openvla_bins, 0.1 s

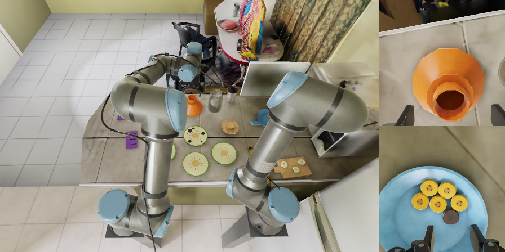R 498 -40 1196, -2 57 82, 74 56 -37, 46. L 15 -179 1200, -1 57 82, 99 13 -8, 87. Camera 997, 1 -57 -82

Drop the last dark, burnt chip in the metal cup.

128 128 128 128 128 128 81 128 128 128 128 128 128 255
